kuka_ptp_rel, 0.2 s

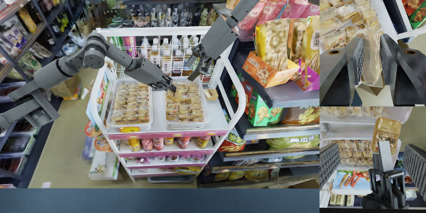R joints -9 51 28 -83 107 72 142, 521 -117 291, -1 48 -88, -100 -4 -1, 67. L joints 24 89 -48 -92 -57 72 -61, 502 -49 216, 17 -67 -73, -41 -72 56, 16. Torso joints 372. Base. Head 0 52. Camera 56 -6 666, 62 0 -79, 0 -100 0

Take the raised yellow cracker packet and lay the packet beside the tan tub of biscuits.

R: PTP_REL {A1 -1.07, A2 1.03, A3 -0.06, A4 -0.50, A5 -0.79, A6 -2.18, A7 0.71}
R: GRIP(69.1)
L: PTP_REL {A1 1.96, A2 1.44, A3 -1.25, A4 -3.28, A5 7.18, A6 1.72, A7 -14.30}
L: GRIP(13.5)
